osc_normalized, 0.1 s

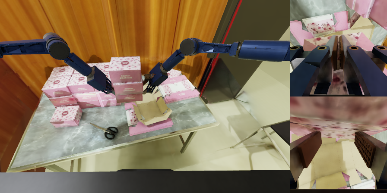R 544 8 224, 15 55 -82, 96 11 25, 50. L 517 168 226, 28 -37 -89, 96 14 24, 3. Base. Camera 19 0 720, 68 0 -73, -1 -100 0

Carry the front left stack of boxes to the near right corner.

[0.000, 0.000, 0.000, 0.000, 0.000, 0.000, -0.34, 0.000, 0.000, 0.000, 0.000, 0.000, 0.000, 0.90, -0.001, -0.030, -0.015]
